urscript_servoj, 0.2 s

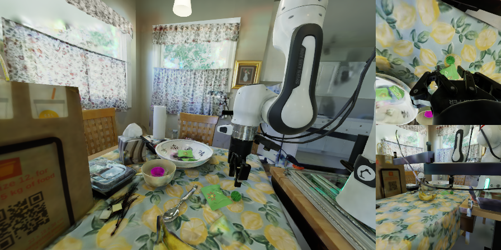R joints -27 16 1 -163 -21 180 -16, 318 -121 78, 1 0 -100, -18 98 -1, 60. Camera 439 352 370, 15 -97 -21, -98 -17 8
servoj([-0.4670, 0.2798, 0.0098, -2.8462, -0.3626, 3.1393, -0.2808])
rq_move(81)

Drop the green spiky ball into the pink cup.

servoj([-0.3963, 0.3055, -0.0440, -2.8740, -0.3705, 3.1889, -0.2611])
